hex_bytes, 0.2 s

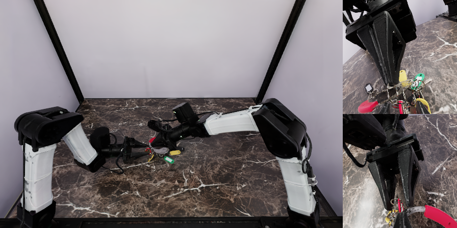R -73 562 460, -86 50 -7, -5 6 100, 2. L -109 590 453, 99 11 10, 6 36 -93, 28. Camera 656, 0 65 76, 100 0 0

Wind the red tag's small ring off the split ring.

800800800800800800FFF82B81180F73F7F376EB1A
